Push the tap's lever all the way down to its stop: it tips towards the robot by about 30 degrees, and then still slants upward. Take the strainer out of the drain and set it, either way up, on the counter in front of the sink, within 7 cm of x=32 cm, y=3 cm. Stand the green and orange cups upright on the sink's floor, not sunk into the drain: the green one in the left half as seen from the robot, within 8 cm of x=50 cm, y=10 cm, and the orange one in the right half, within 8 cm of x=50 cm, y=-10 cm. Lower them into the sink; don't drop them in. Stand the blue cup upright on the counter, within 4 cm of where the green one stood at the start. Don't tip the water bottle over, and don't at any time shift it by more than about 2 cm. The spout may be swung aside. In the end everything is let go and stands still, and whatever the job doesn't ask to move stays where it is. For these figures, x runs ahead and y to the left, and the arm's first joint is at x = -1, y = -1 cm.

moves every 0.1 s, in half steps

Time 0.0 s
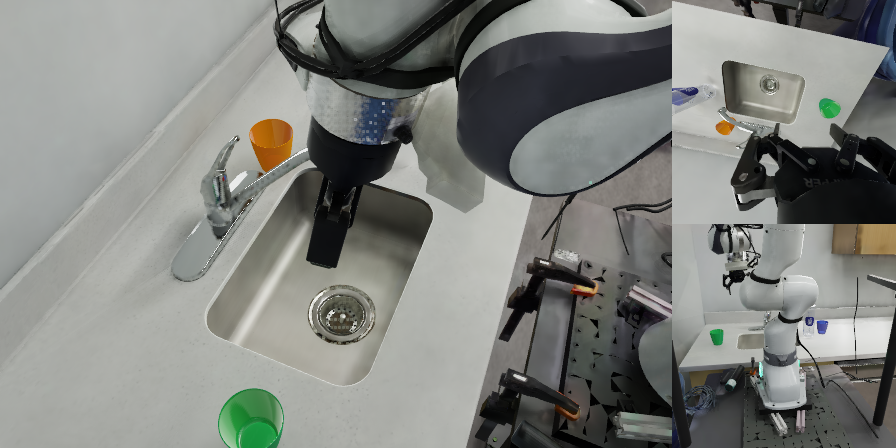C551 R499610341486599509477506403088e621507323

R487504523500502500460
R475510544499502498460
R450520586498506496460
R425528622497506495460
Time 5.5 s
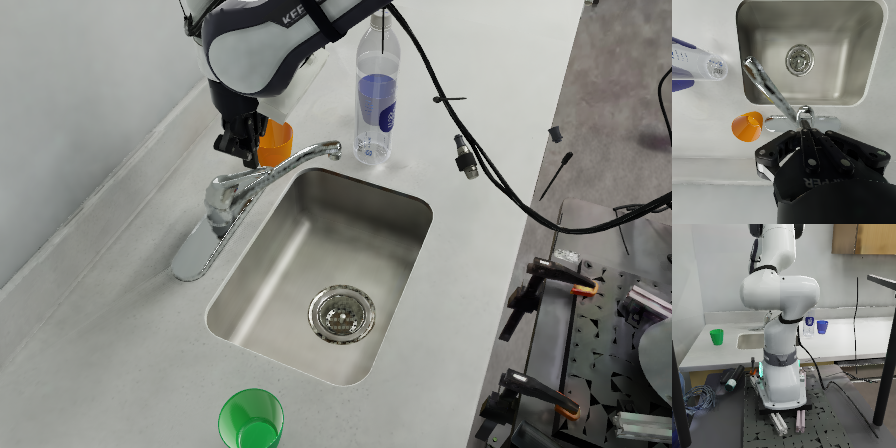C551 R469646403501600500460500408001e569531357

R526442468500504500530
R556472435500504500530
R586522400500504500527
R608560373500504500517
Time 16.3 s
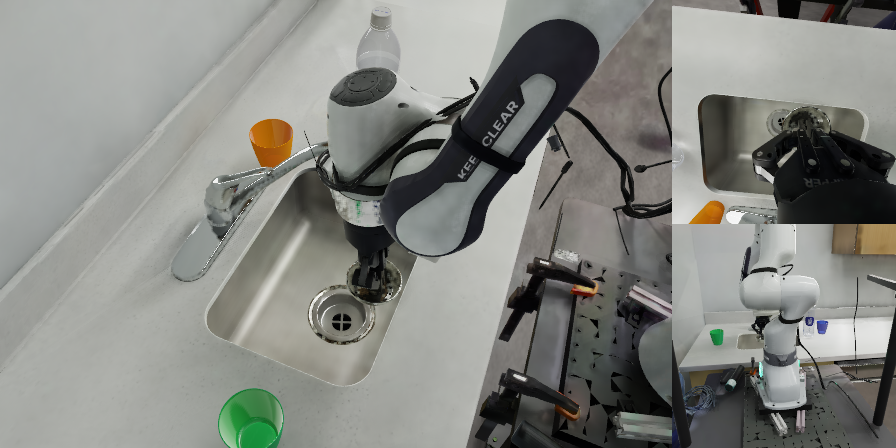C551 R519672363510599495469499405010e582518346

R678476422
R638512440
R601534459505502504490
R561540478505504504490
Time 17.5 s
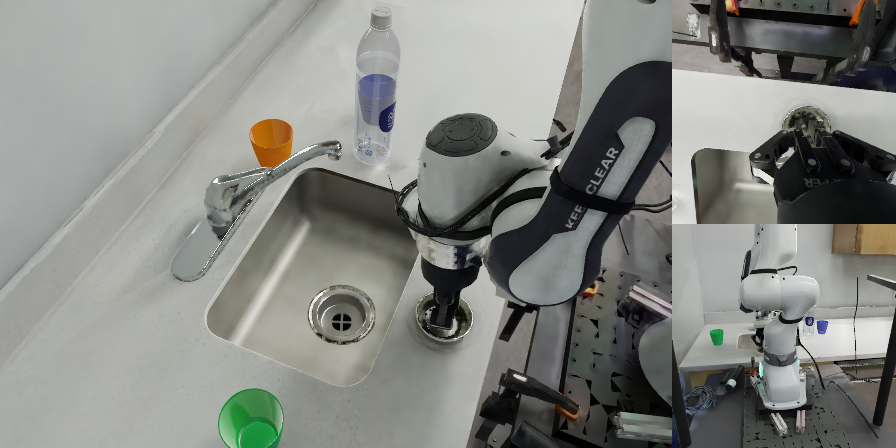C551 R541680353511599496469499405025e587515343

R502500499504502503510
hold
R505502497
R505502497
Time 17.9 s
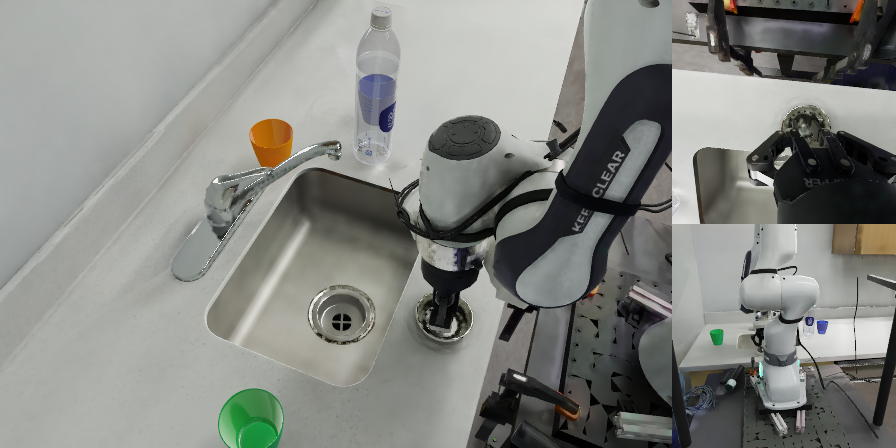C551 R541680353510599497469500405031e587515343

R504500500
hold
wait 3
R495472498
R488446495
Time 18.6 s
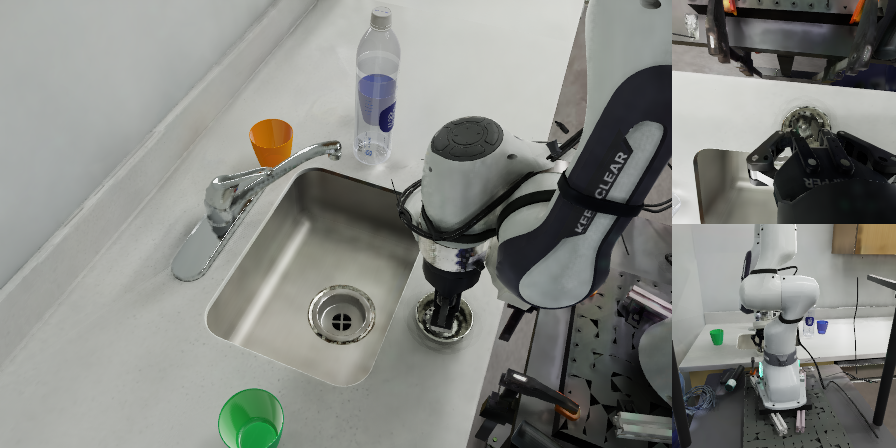C551 R541679353509600497468500405031e588514342

R452414477498502501508
R421390460496502502508
R383390443494504505505
R361400430491506509500
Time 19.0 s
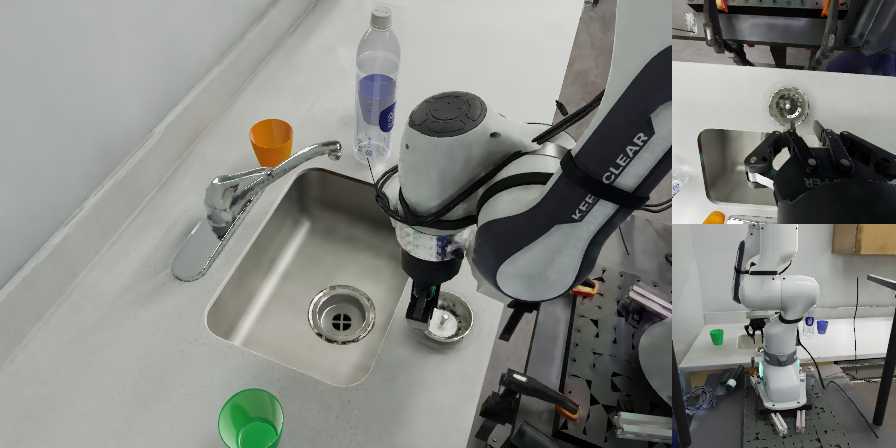C551 R529667348505600497466499406038e594511337

R349424416488508511500
R342444408487510509500
R341460404484510508500
R335472403483510506500
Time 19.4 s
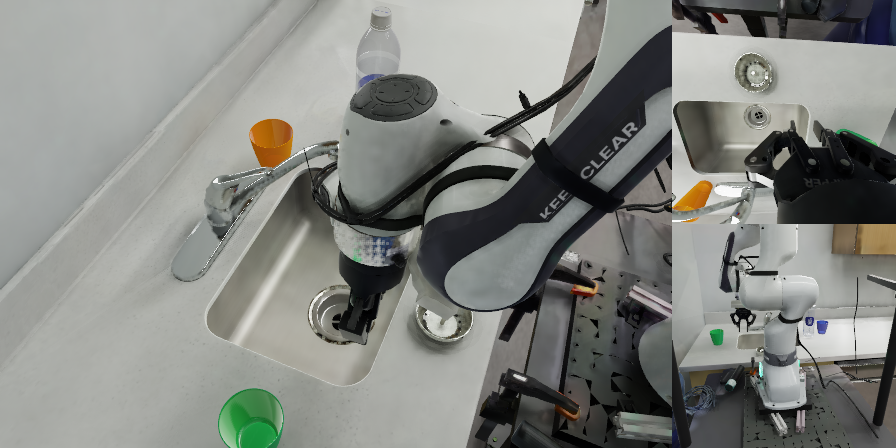C551 R507657337496600494463493407038e593511334

R339482405484510504500
R345490409485510501500
R374500425487506497500
R399508439491504496500
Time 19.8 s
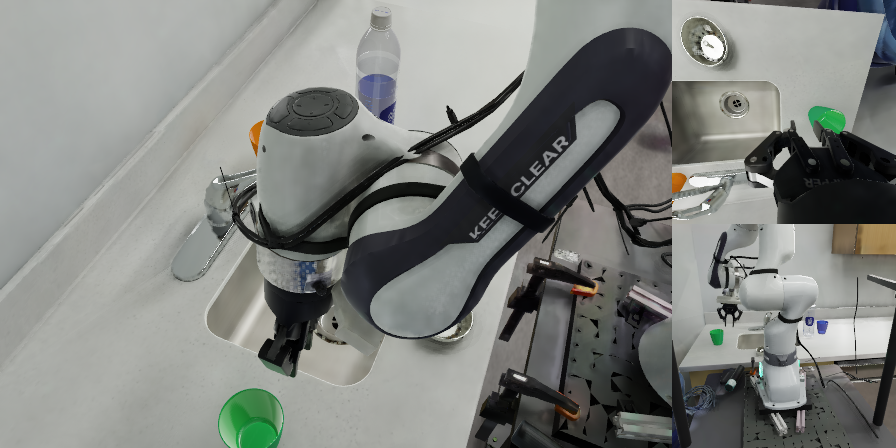C551 R487654326491599489459486410038e583516335

R432516461495500494500
R454520472496500493500
R473516482496500493500
R483510489497500495500
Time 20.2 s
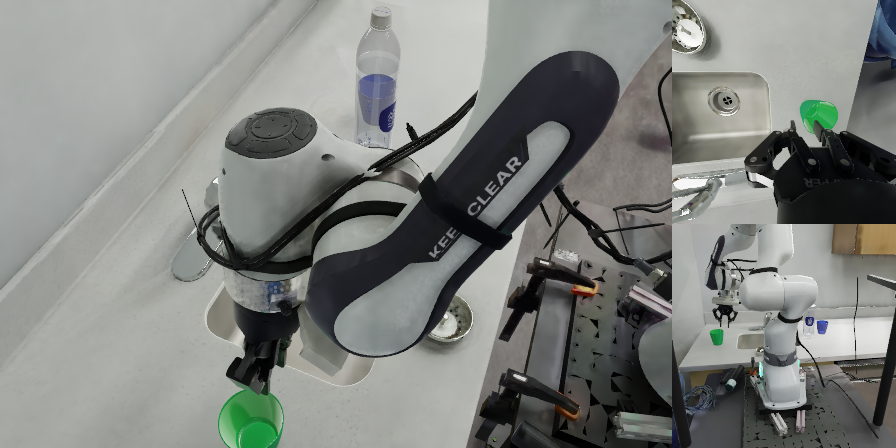C551 R480656322491599488459485410038e577519336

R490504494497500495500
R493500495
R495498494
R495498494
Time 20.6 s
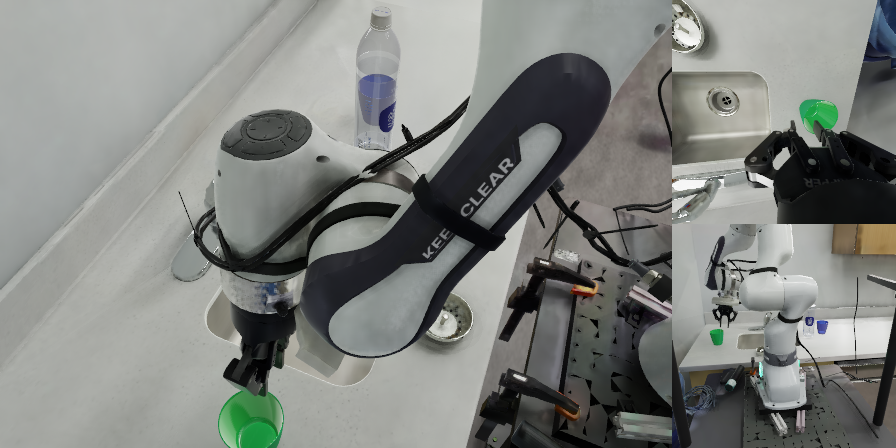C551 R480657322492599487459485410038e576520336

R495500494
R497500495
R499502494
R500502496
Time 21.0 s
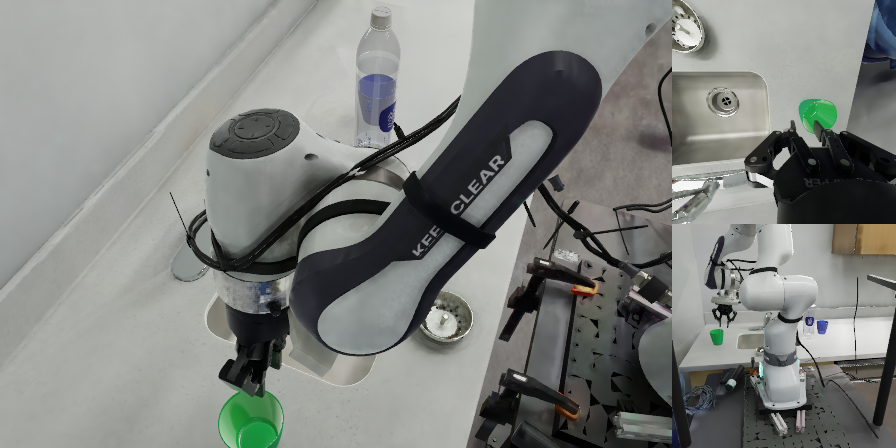C551 R479657322494599487459485410038e576520336

hold
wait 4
R501520493
R499544489
R497562486
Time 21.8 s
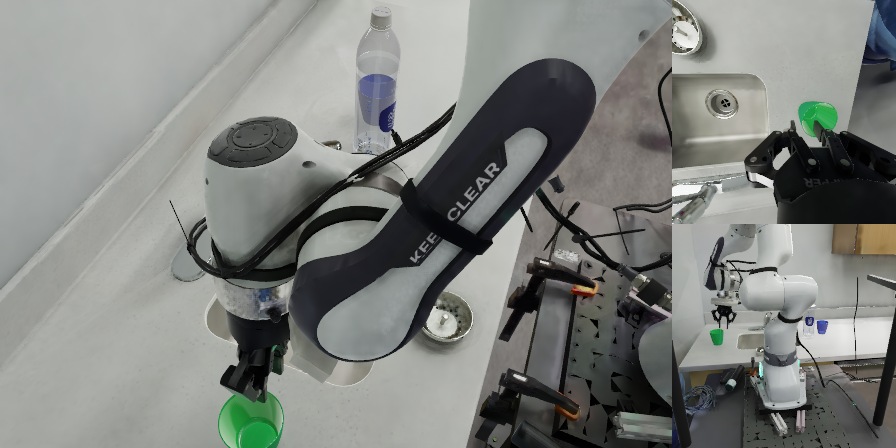C551 R480659320495599486458485410038e574521336

R492572488
R487566493
R486554498
R484534504
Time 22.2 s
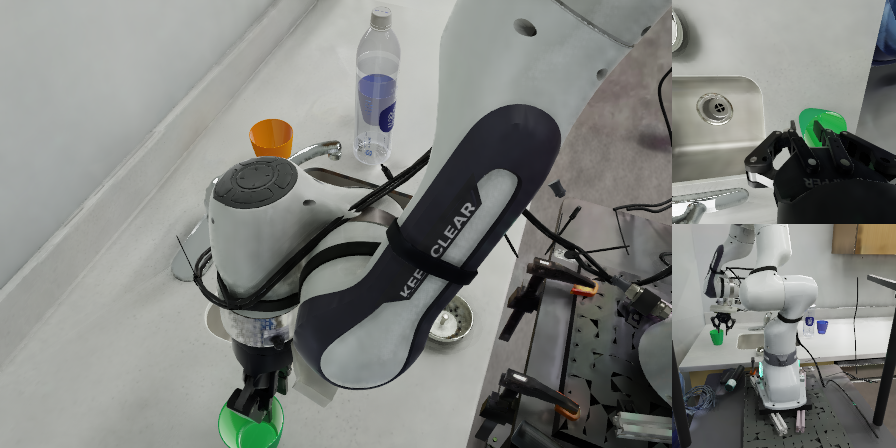C551 R480668318496599486458485410038e569525337

R485518506
R486506507
R488502506503500505500
R490502507503500505462
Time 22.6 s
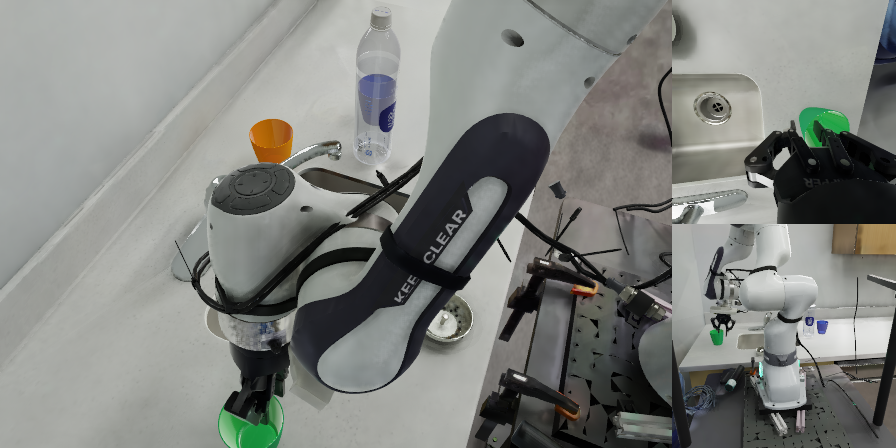C551 R479669318495599486458485410036e567526337

R494504505502500504462
R497506504501500502466
R499506503501500502476
R500504500500500500486
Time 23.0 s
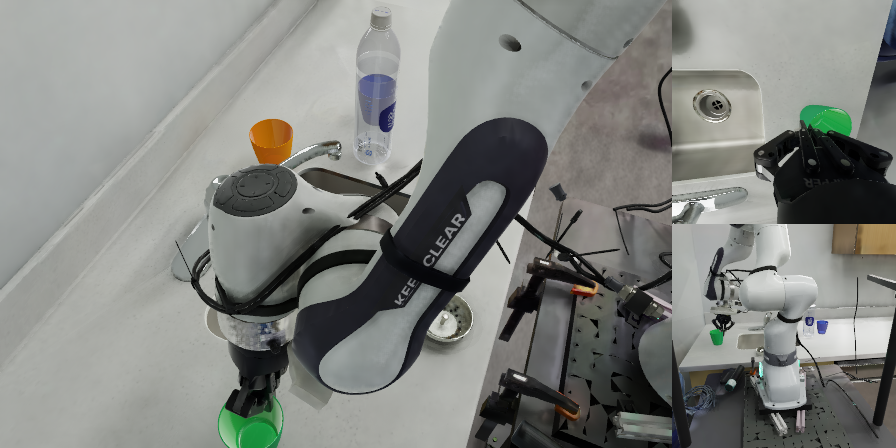C551 R478669319494599486459485410004e567526337

R502502499500500500495
R504474500
R504446500
R504414500
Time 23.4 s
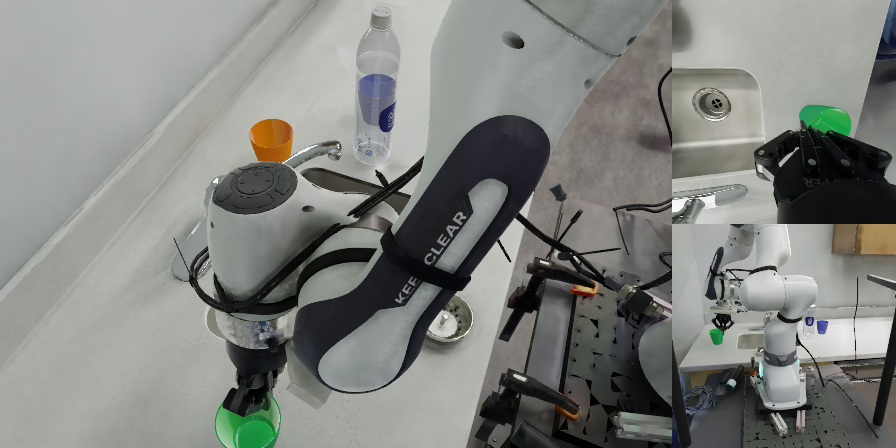C551 R477668319493599487459485410003e568526337

R509390500
R512404498
R518430495
R520462494
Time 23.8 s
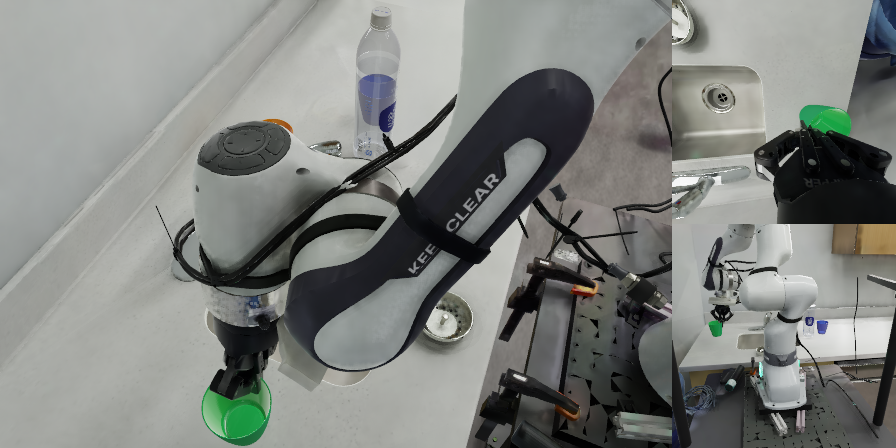C551 R475656319492599488459486410003e574521335

R522482495497500495497
R524492494496500493497
R522492495497500495497
R518490495
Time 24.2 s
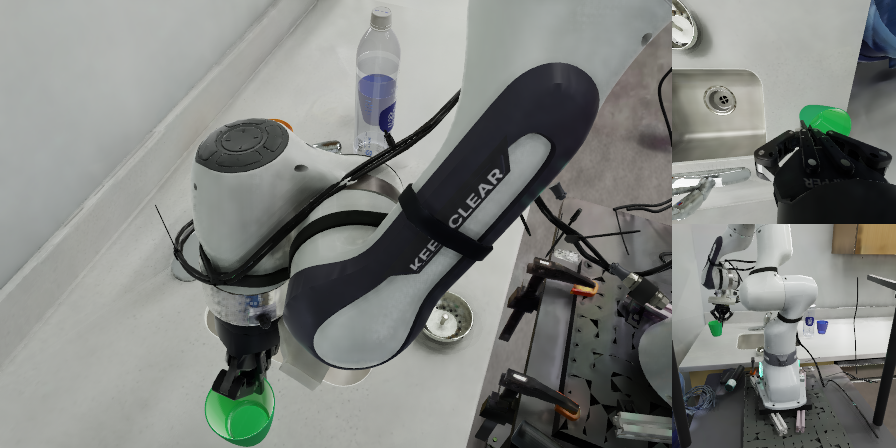C551 R477656319493599488459486410003e575521335

R512488498
R509490500
R505492502
R503496501
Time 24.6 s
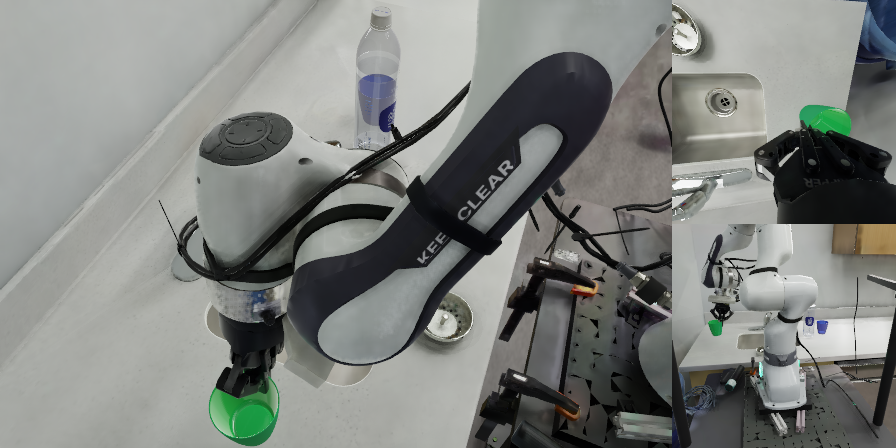C551 R478654319494599487458486410003e576520335

hold
hold
hold
hold
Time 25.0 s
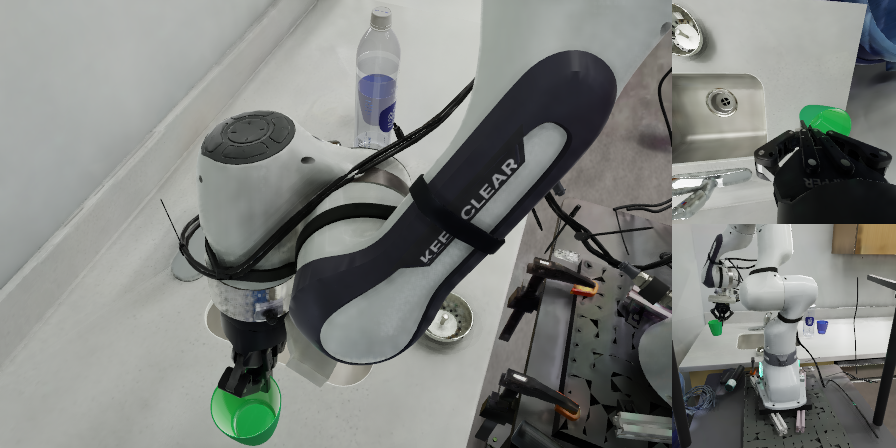C551 R479654319494599487459486410003e576519335

hold
hold
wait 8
R507506526
R518508552
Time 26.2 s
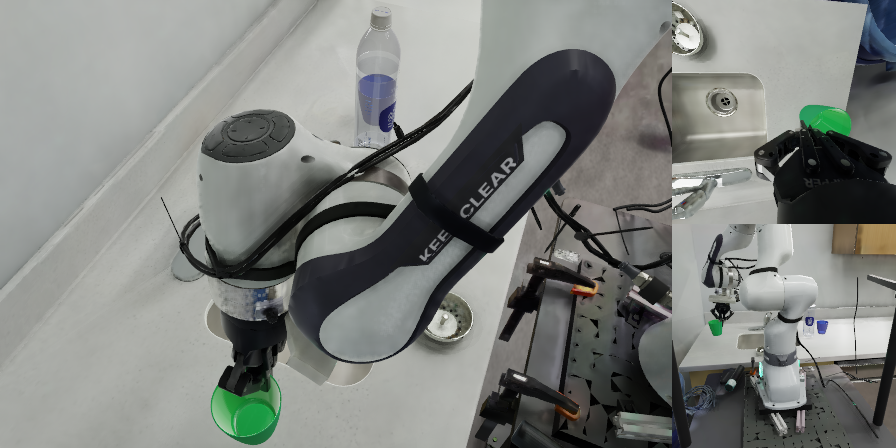C551 R479654320494599487459486410003e577519336

R538512600
R557514637
R570522662
R576526670
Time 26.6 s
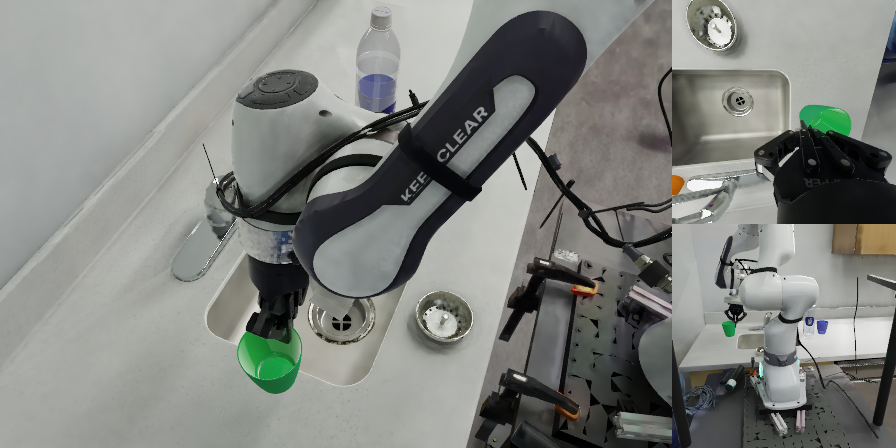C551 R485658339495599486459485410003e578519341

R571554655
R563580636
R547622600
R529656570
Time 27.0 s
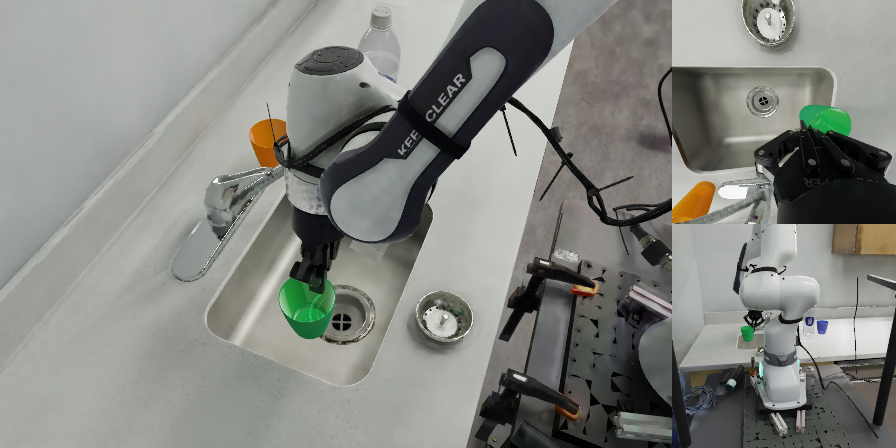C551 R495669361495599487458486410003e577522349

R514678540
R503688523
R491664514
R482638514
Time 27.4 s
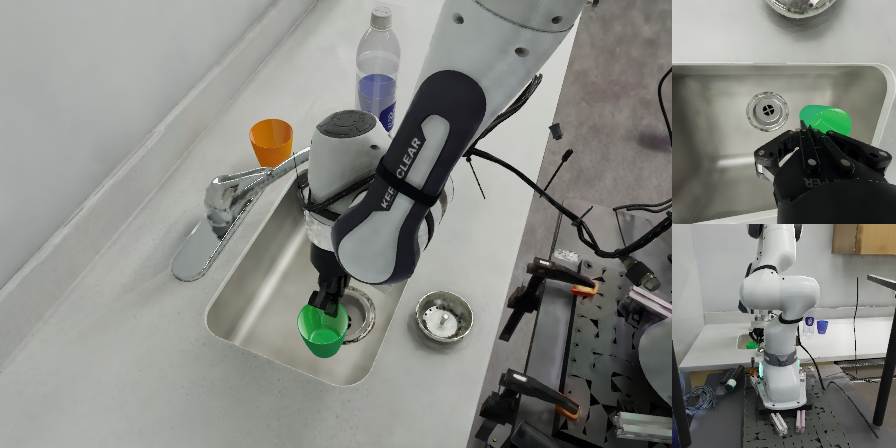C551 R499694364495599486458485411003e565535358

R477602512
R477574512
R479550511
R482536509
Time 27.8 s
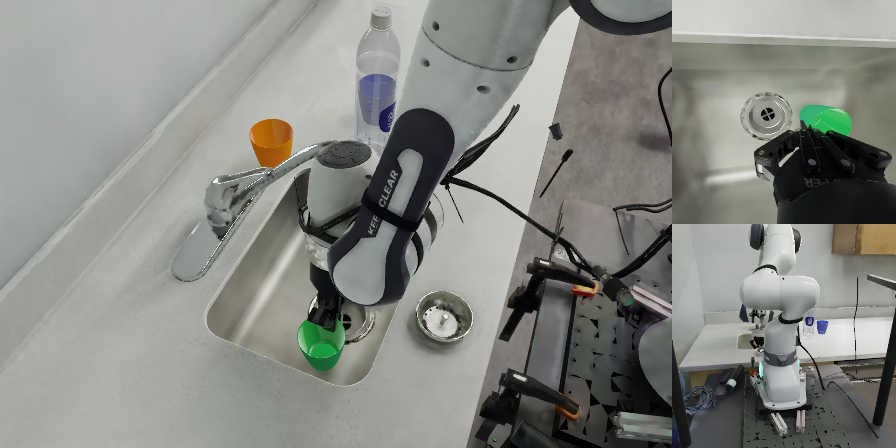C551 R498705365495599485458484411003e559544362

R486522507
R488514506
R489510505504498503535
R489508505504498503535
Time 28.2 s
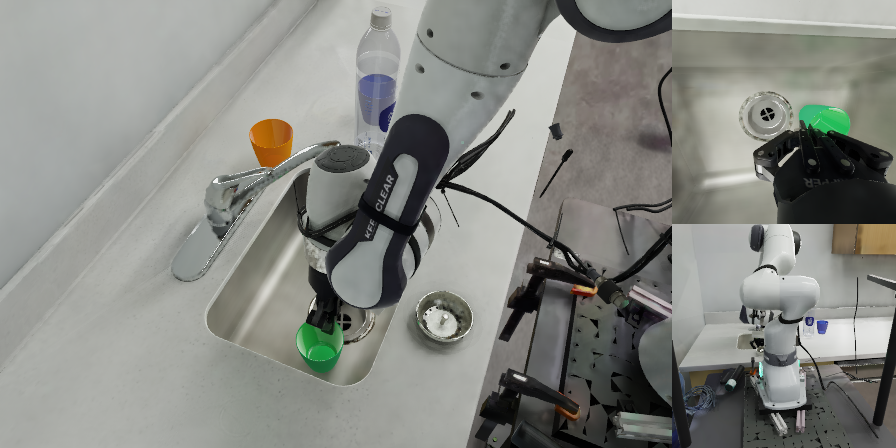C551 R498707365494599485458484411011e558546362

R489506505503496501533
R493506504503498501523
R496506505503500501514
R498504501
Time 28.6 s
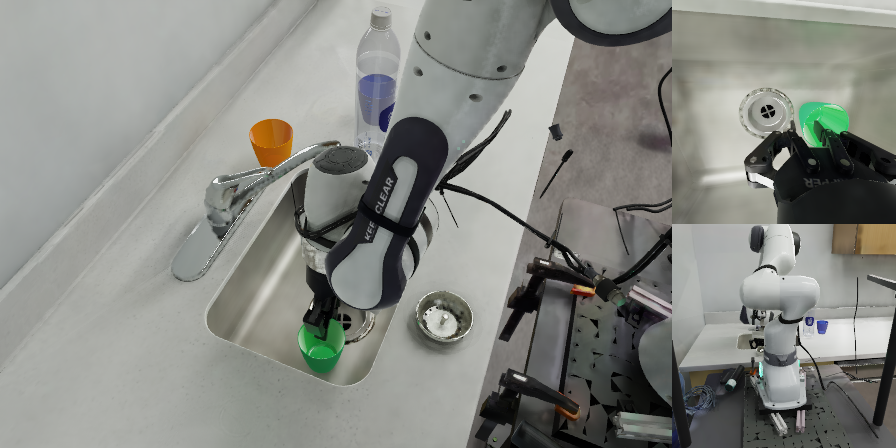C551 R497707366494599486459485410039e558547362

hold
hold
hold
hold
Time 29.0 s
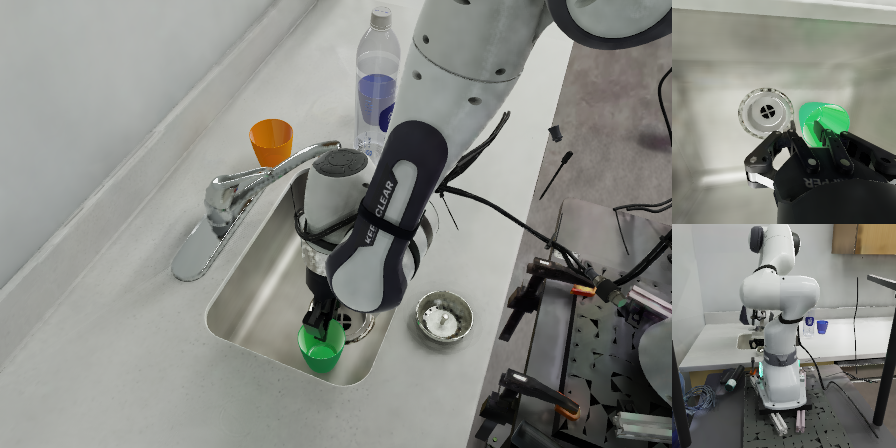C551 R497708365494599487459485410039e557547362

hold
hold
hold
R501470506
R501442511
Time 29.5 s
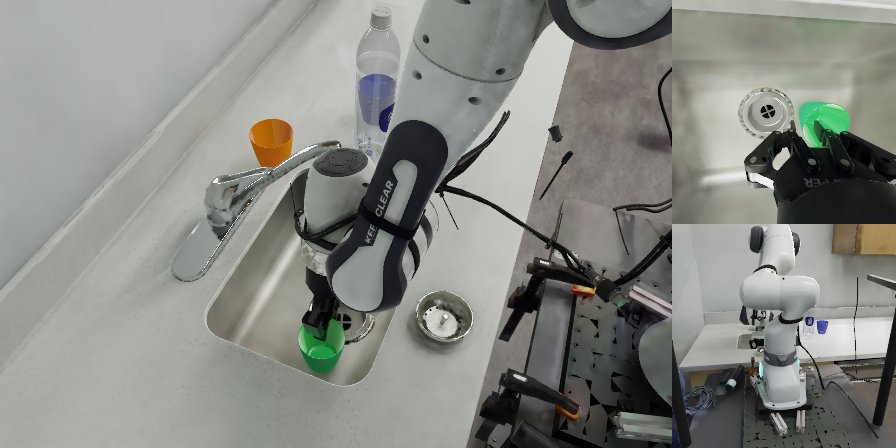C551 R496707366493599487458485410039e558546362

R498392526501498497500
R501346538503498496500
R506314551505498493500
R510298558508500489500
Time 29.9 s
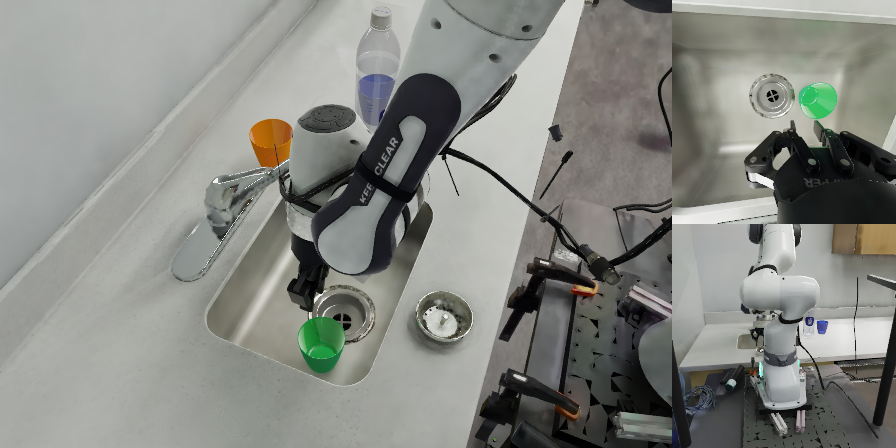C551 R491690373493599490459487410039e564536358

R513298561510500488500
R512304559511500487500
R507314562514500488500
R497322564514500488500
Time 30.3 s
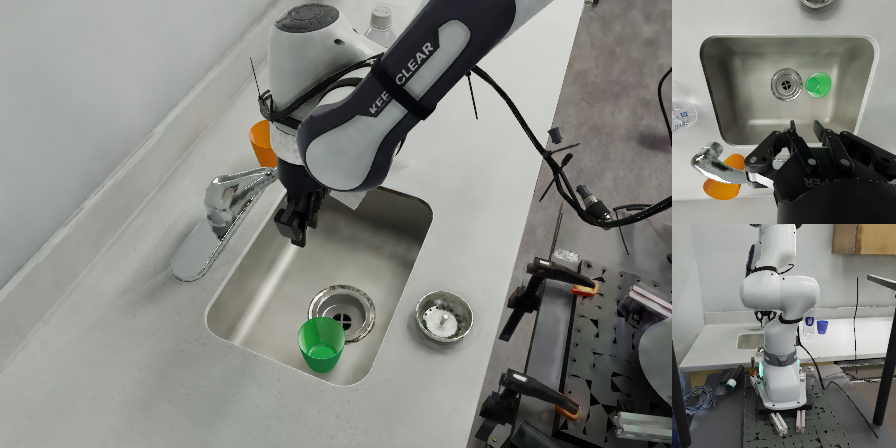C551 R489661384496600497458496409039e576523352

R486334577513500486500
R477344591513500486500
R460382615513500486500
R447416633511500487500
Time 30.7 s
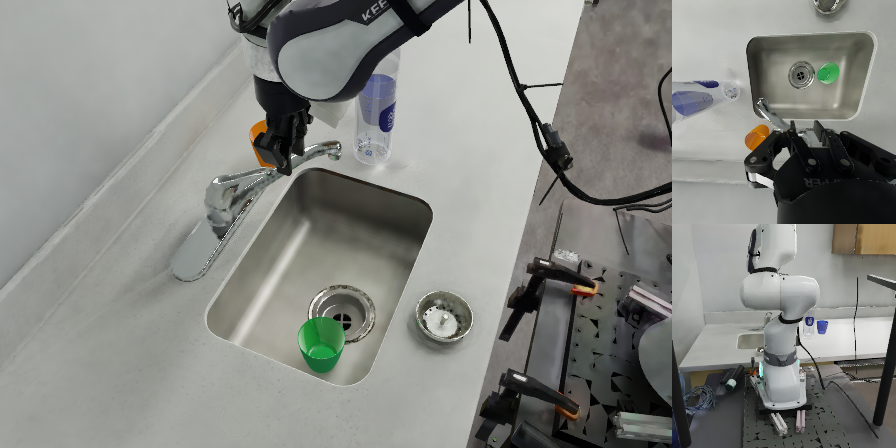C551 R485638399500600506458506410039e581520350

R436484643510500488500
R426540648510498488500
R429596633505496488500
R433628615503496489500
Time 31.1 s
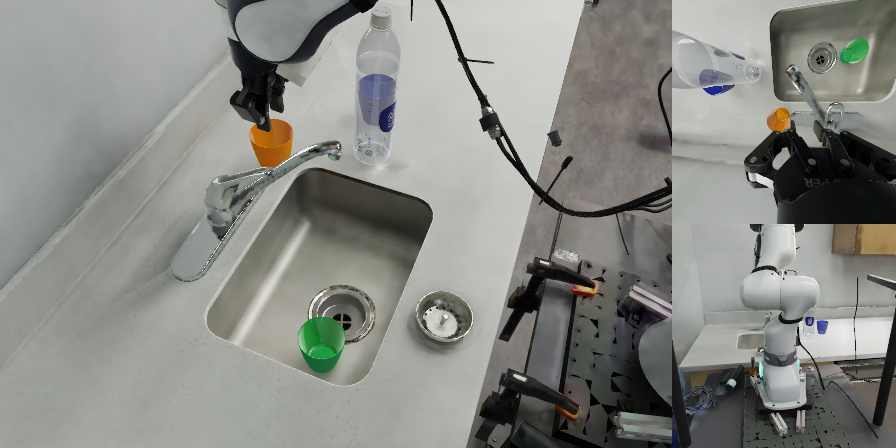C551 R477640419503599514456514411039e572528356

R447622586500496491500
R458600562499494494500
R468566539498494496500
R477540525497494499500
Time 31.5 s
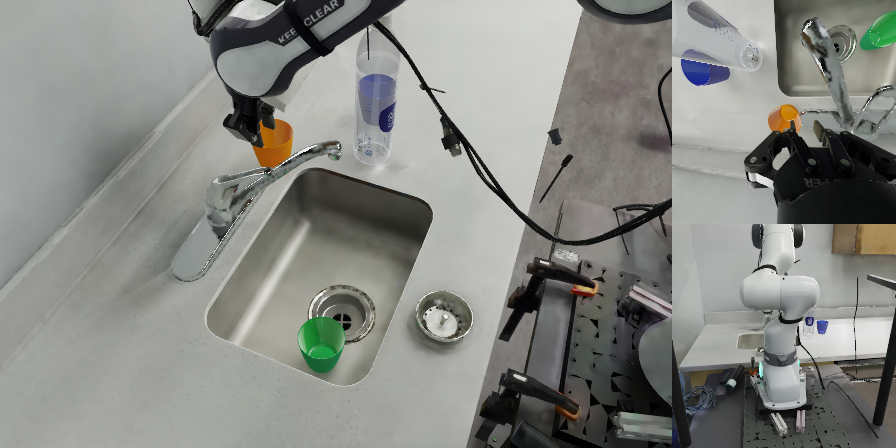C551 R472655428507599515456516412039e562541363

R483518515496494500500
R489508510496494500500
R495502507496494500500
R499502503496494500500
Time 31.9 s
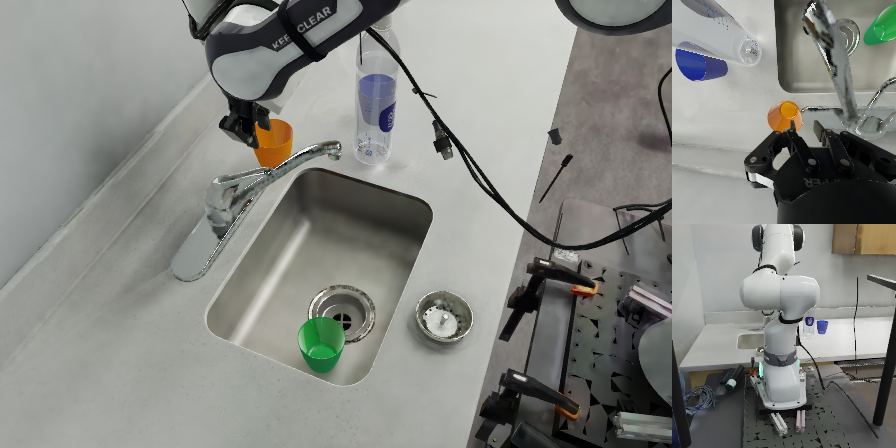C551 R470656429506599515456516412039e561544364

R501502502495494498500
R501504502495494498500
R501504502495496498500
R501504497
